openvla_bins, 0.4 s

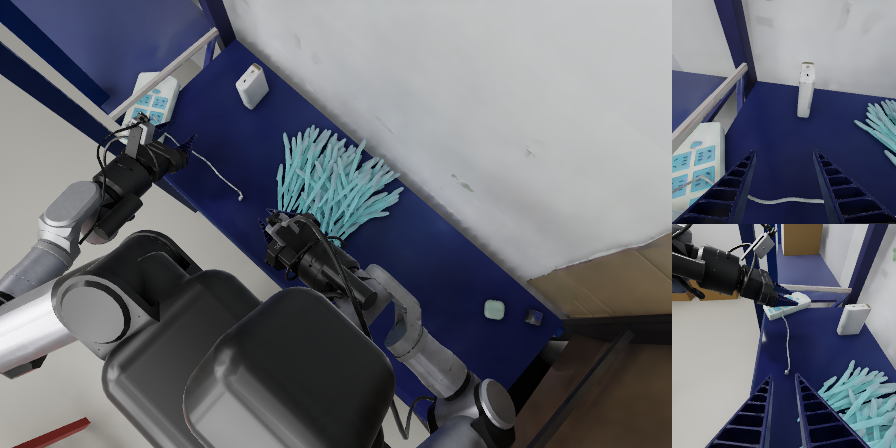R -141 -16 923, -70 -53 49, 66 -74 14, 24. L -345 -213 1044, 44 -71 56, 88 47 -9, 58. Camera 1126, 0 -19 -98

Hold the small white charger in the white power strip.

133 123 99 125 130 123 62 69 156 132 130 119 77 147
